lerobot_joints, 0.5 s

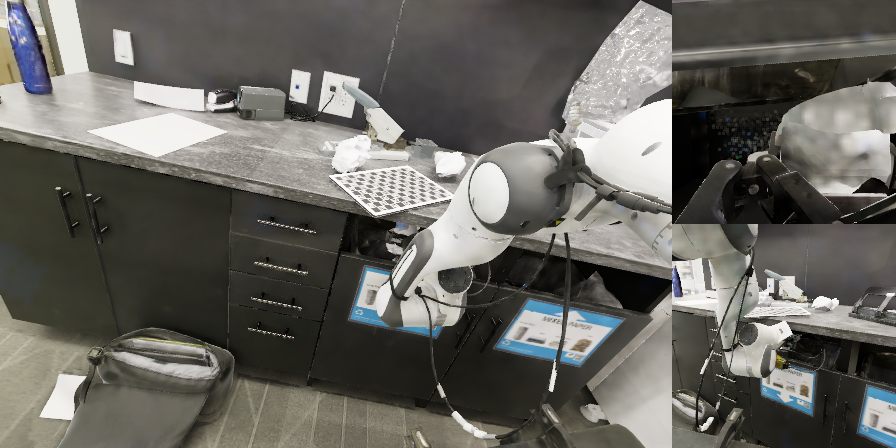R joints 5 76 -9 -94 10 236 13, 755 -65 -136, 90 -16 -40, 22 97 10, 68. Camera 35 370 368, 81 -25 -53, -18 -97 19
{"j1.pos": 5.1, "j2.pos": 76.1, "j3.pos": -8.9, "j4.pos": -93.8, "j5.pos": 10.2, "j6.pos": 235.8, "j7.pos": 13.2, "grip.pos": 76}

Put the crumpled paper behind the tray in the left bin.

{"j1.pos": 5.1, "j2.pos": 77.3, "j3.pos": -9.0, "j4.pos": -92.5, "j5.pos": 10.3, "j6.pos": 236.7, "j7.pos": 14.0, "grip.pos": 100}
